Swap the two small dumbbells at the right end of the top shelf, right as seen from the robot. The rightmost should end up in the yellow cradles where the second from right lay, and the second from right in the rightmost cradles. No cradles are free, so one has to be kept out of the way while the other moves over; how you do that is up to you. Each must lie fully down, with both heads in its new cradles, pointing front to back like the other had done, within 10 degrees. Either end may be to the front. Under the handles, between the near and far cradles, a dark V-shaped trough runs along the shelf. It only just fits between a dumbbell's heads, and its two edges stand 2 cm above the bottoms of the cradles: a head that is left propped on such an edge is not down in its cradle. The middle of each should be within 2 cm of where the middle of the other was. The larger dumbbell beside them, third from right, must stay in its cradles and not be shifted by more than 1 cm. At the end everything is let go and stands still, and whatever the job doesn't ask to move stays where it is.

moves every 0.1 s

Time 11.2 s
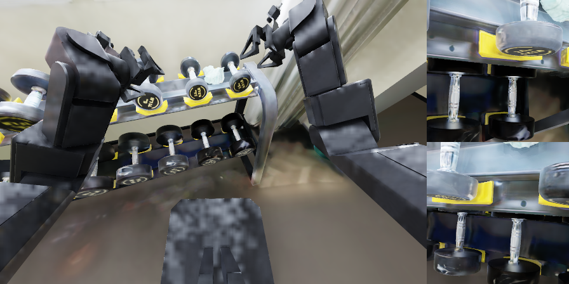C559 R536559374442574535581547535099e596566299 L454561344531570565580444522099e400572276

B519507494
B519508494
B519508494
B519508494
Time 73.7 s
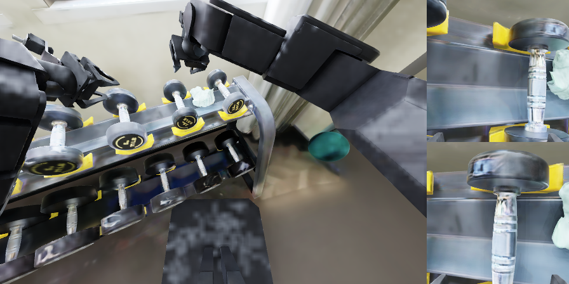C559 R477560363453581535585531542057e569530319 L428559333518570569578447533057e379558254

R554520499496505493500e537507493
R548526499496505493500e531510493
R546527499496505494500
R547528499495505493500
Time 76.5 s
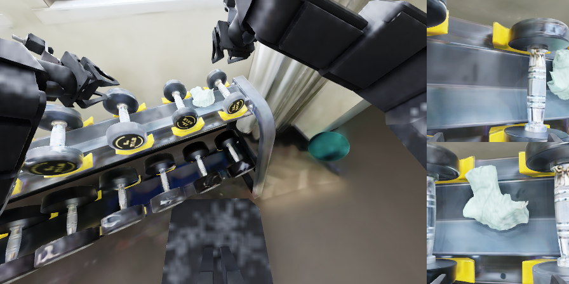C559 R508554363462581545590520539057e594526313 L428559333518570569578447533057e379558254

hold
hold
hold
hold
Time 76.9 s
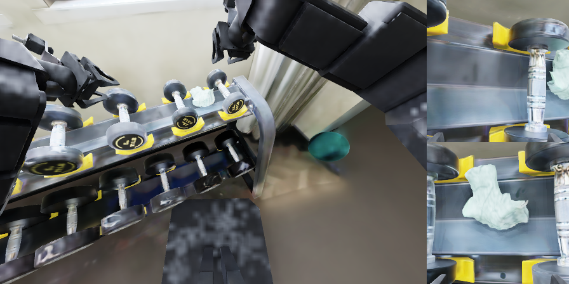C559 R508554363462581545590520539057e594526313 L428559333518570569578447533057e379558254

hold
hold
hold
hold
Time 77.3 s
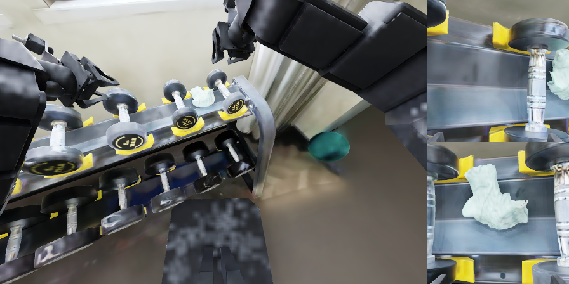C559 R509554363462581545590520539057e594526313 L428559333518570569578447533057e379558254

hold
hold
hold
hold
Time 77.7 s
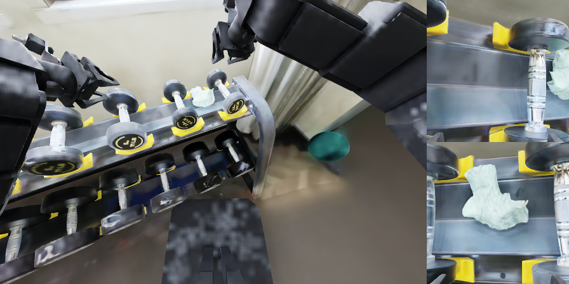C559 R509554363462581545590520539057e594526313 L428559333518570569578447533057e379558254

done
